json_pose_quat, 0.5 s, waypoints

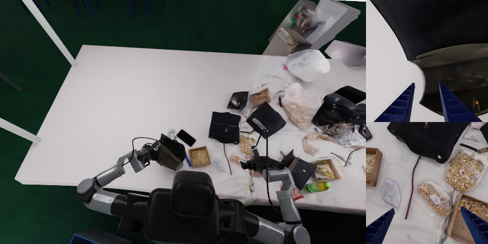R 346 -416 218, 54 22 -82, 39 -92 1, 103. L 381 218 167, 53 -28 -80, -64 -74 -17, 41. Camera 18 12 1338, 46 2 -89, 7 -100 1
{"right": {"position": [0.346, -0.416, 0.218], "rotation": [0.055, -0.934, -0.190, -0.299], "gripper": 0.103}, "left": {"position": [0.381, 0.218, 0.167], "rotation": [0.029, 0.879, -0.356, 0.315], "gripper": 0.041}}

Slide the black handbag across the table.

{"left": {"position": [0.403, 0.214, 0.124], "rotation": [0.018, 0.883, -0.352, 0.312], "gripper": 0.026}}
